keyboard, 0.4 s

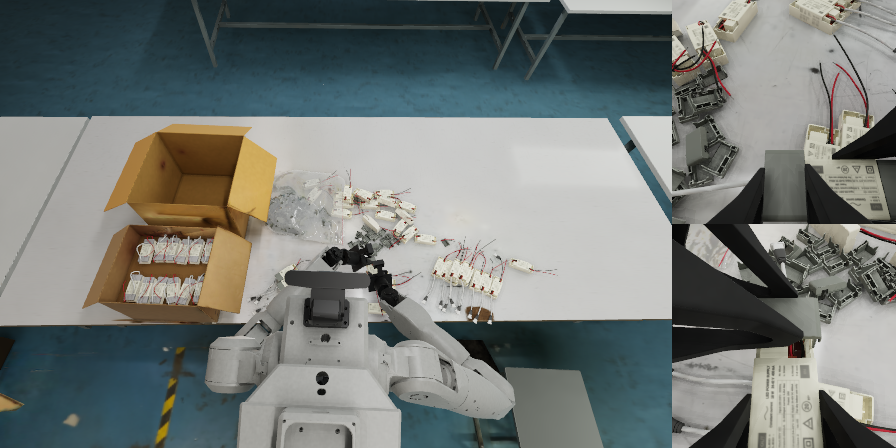R 189 1338 523, -17 63 76, 98 1 21, 40. L 174 1311 570, 80 58 18, 21 1 -98, 24. Camera 1428, 2 87 50, 100 -2 0

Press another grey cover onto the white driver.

R> x40 L> a1 f9 s1 x24
